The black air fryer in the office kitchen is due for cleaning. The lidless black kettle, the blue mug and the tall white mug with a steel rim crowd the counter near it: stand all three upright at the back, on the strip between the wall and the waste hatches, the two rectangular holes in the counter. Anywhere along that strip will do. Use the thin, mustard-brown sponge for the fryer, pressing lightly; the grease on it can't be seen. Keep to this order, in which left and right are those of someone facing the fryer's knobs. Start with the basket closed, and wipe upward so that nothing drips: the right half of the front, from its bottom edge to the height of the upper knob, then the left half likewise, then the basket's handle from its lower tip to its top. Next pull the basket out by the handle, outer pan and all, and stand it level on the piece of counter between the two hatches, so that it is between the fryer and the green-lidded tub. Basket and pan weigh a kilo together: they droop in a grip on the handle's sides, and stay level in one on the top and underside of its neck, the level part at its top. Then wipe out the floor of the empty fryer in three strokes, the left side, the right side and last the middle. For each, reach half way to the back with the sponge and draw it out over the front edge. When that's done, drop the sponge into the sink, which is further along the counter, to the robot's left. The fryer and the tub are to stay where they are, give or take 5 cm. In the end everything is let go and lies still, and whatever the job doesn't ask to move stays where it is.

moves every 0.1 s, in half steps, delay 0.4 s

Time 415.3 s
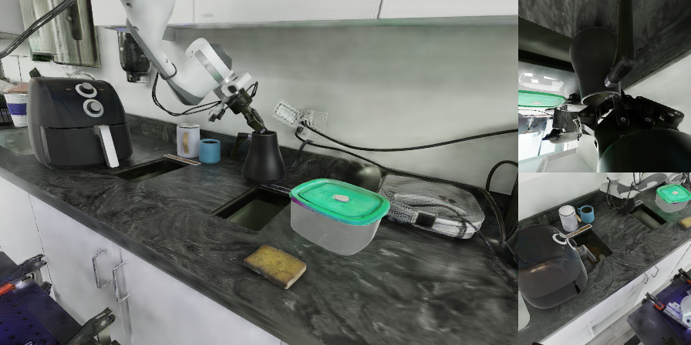C520 R514550466568572508501488599009e420463361

R503504508
R499498506
R499498506
R499498506
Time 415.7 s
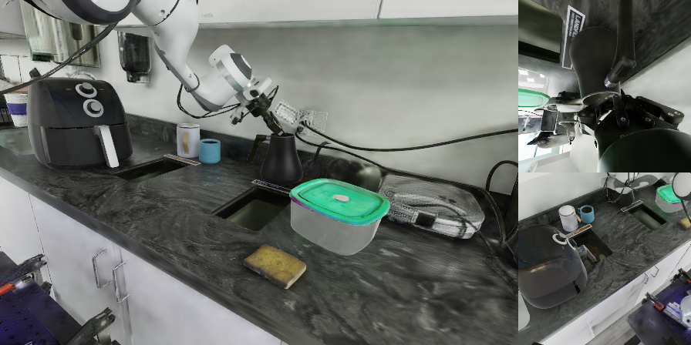C520 R527552473568573509499488599009e427475367

R499498506
R499498506
R499498506
R498498504
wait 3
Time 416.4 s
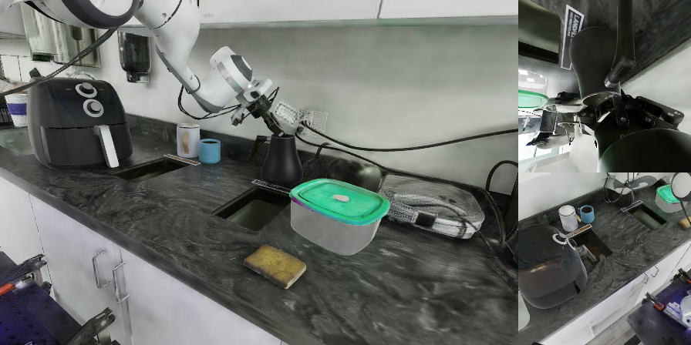C520 R528553474568573509499488599009e428476368

R500498500501500502540
R500496500500500500540
R500498500500500500537
R497502499500500500527
R493494497500500500518
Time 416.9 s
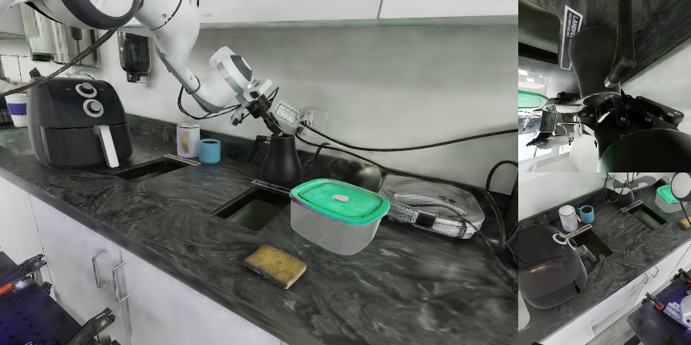C520 R527553474568573509499488599010e428476368

R488482496500500500508
R475464481493496493500
R466452463487494487500
R473456420476494478500
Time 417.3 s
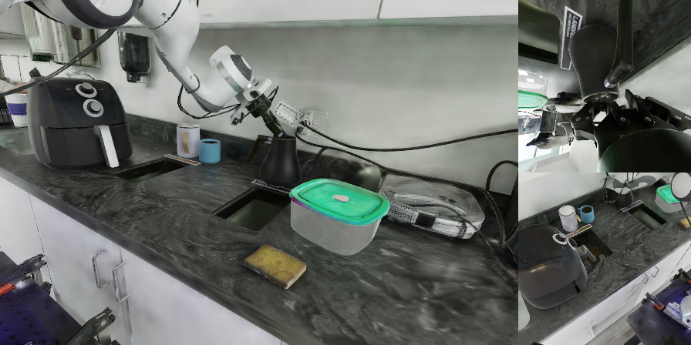C520 R527552474568573509499488599045e427475368

R485468385469494472500
R494492362478500478500
R496500358487506487500
R500508356495512496500
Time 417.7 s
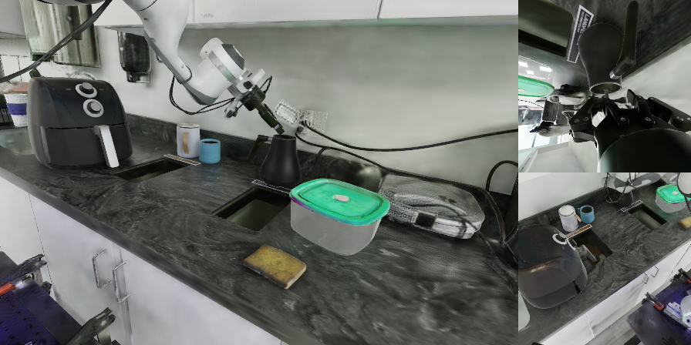C520 R523544469573568506495496600049e422467364

R496516358501516502500
R492524359506520508500
R490528360509522511500
R488534364512524514500
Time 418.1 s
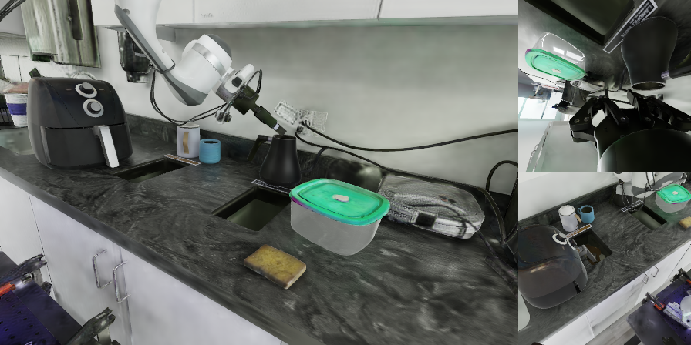C520 R522542440581559494498512599049e414453353

R486540365513524515500
R483542367512526518500
R480544369513528520500
R476550371516530523500
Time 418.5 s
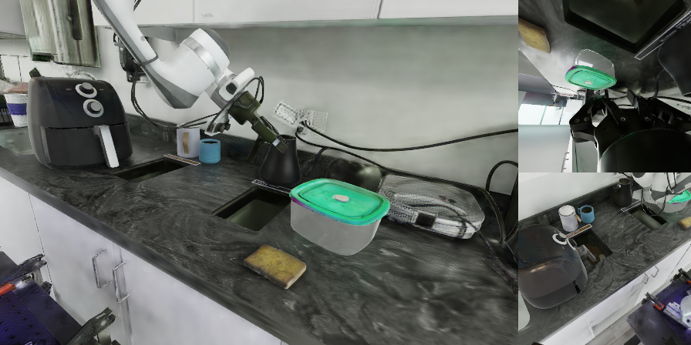C520 R521547409576564484514507599049e410445341

R475552372517530525500
R474552378515528526500
R474550385514528524500
R478538421511520519500
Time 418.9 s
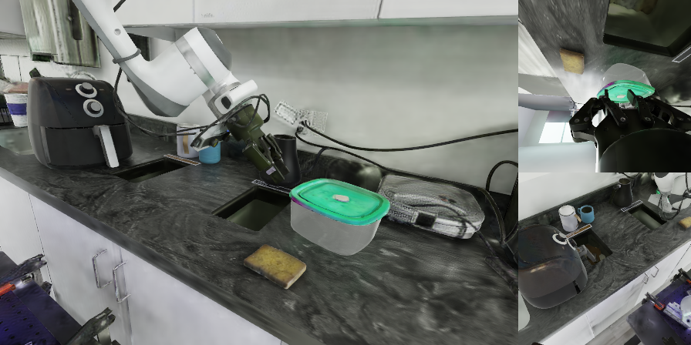C520 R518557380562575476535501594049e407441332

R485524450506512513500
R492508484503506505500
R497502495
hold
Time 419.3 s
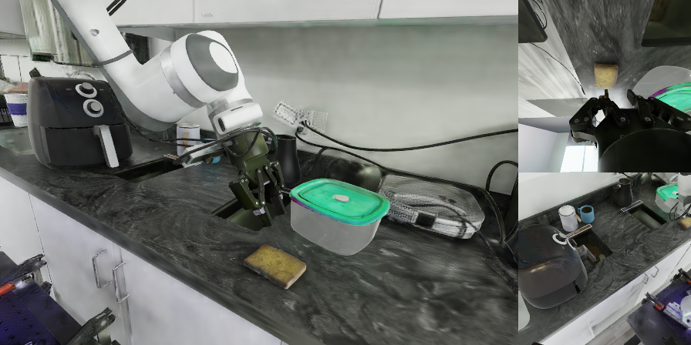C520 R513567354542587473555499584049e407440325

hold
hold
R500504500500498500539
R502510499500498500539
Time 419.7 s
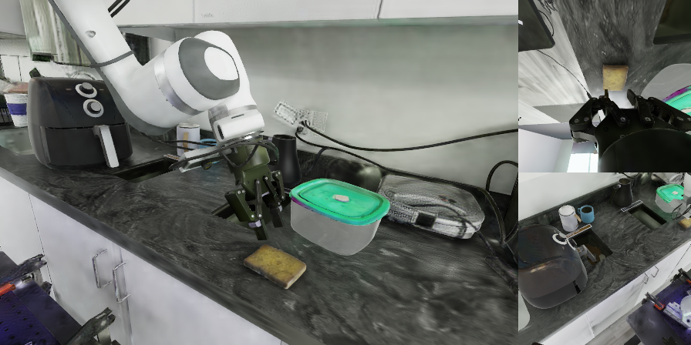C520 R512570350538589474558499581049e408440324

R507522496500498500536
R511530495500498500526
R516540494500498500517
R516544494500500500507
R516548494
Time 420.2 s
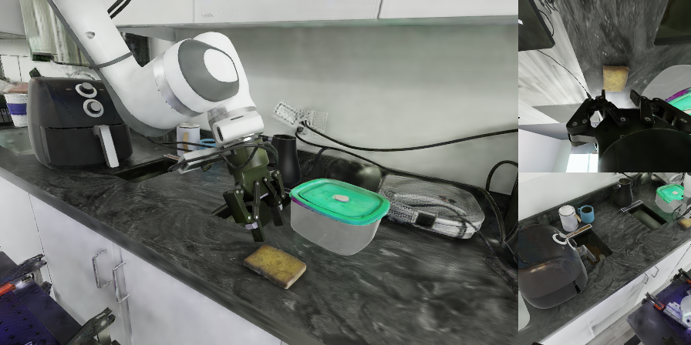C520 R512571350538589474557500582067e408440324

R516546494
R509530496
R506516498
R503504501
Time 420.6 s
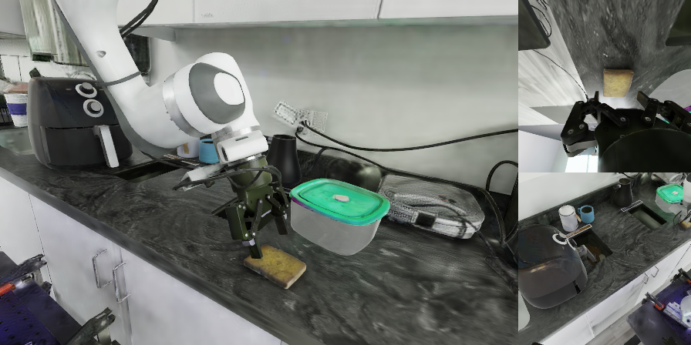C520 R514579348537589474557500582088e414443328

hold
hold
hold
hold
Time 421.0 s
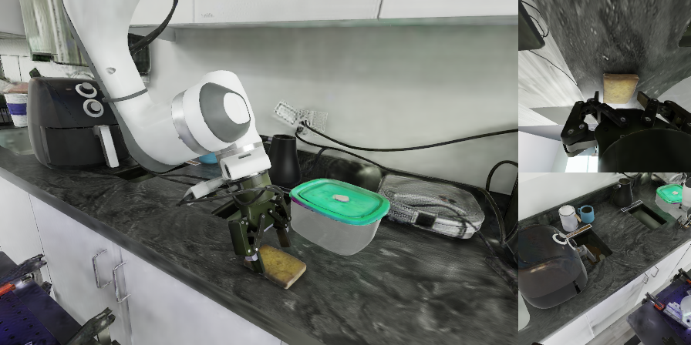C520 R515585348537589474557500582088e419445330

R501502502500500500460
R501502502500500500460
R501500502500500500460
R500500500500500500460
R500502500500500500460
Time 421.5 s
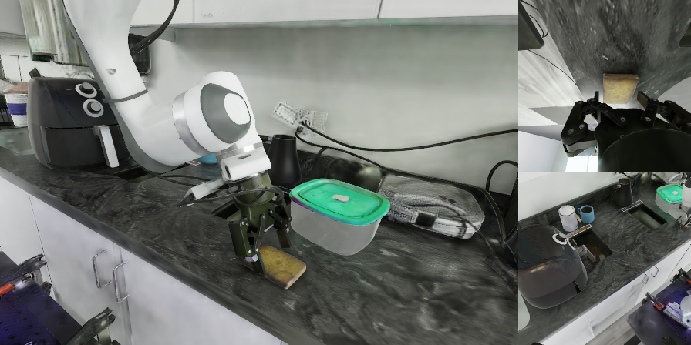C520 R515585348537589474557500582086e419445330

R499502498498500501460
R500502500500500500460
R500500500500500500460
hold
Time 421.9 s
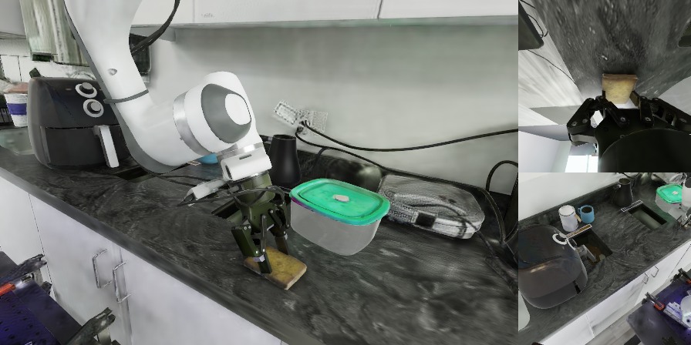C520 R515585348537589474557500582060e419446330

hold
R498490504
R494480506
R472460533498504508490
R452448558498508516490
R428450594500510524490
R420462604501510531490
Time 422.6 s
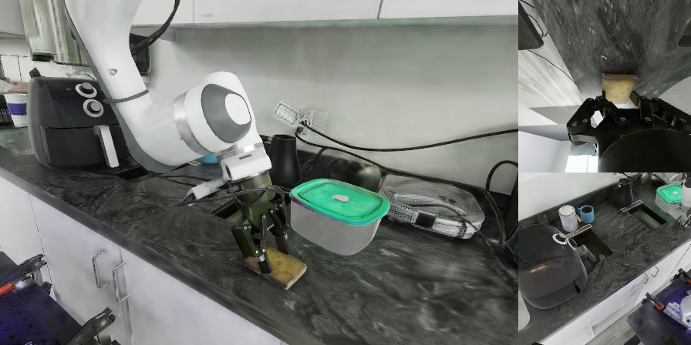C520 R515584348538589475557500582060e418445330

R416476612506508534490
R419476612510508537490
R414486608514506539490
R413490611515504540490
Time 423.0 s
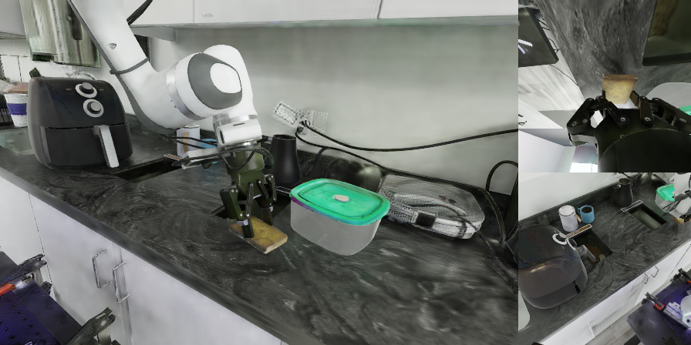C520 R504575363525593473561507579060e411442330

R410492611520502540490
R410490611522502540490
R407488606526500538490
R404488605526498538490
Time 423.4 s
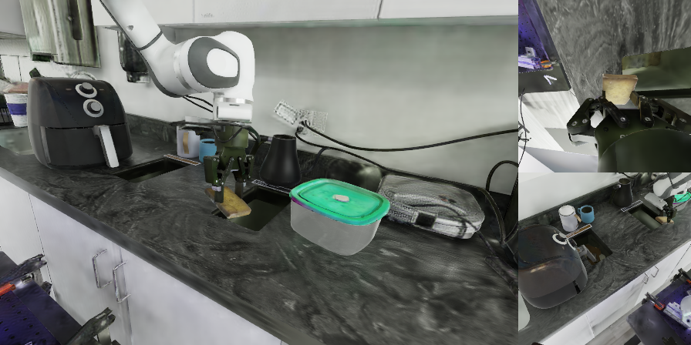C520 R486572386498598480562517577060e410443335

R398486602526498535490
R399484601528498534490
R397480598529498533490
R397478593529498533490
